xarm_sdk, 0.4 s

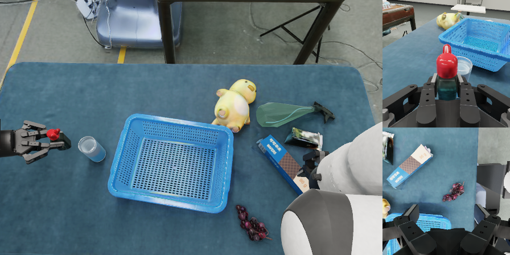R 334 -250 307, 0 1 -100, -100 1 0, 85. L 500 398 126, 30 -85 -43, -94 -35 5, 27. Camera 238 -27 858, 40 3 -92, 5 -100 -1
right.set_servo_cartesian([333.6, -250.0, 307.1, -179.9, 0.3, -90.4])
right.set_gripper_position(849)
left.set_servo_cartesian([500.3, 398.3, 126.4, 174.0, -64.4, -64.0])
left.set_gripper_position(270)

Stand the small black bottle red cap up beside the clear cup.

left.set_servo_cartesian([518.7, 403.7, 69.5, 180.2, -67.9, -71.7])
left.set_gripper_position(0)
